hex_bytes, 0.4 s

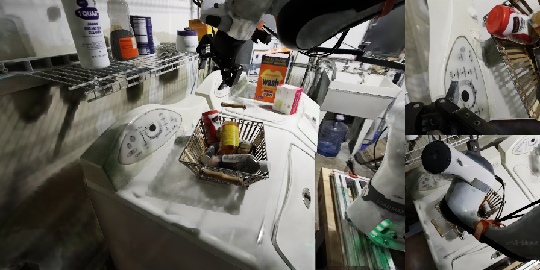R 31 163 594, -26 85 46, 66 51 -56, 84. Camera 456, 2 52 85, 100 -5 0

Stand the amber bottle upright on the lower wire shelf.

81C9D68CF72486E5E503F
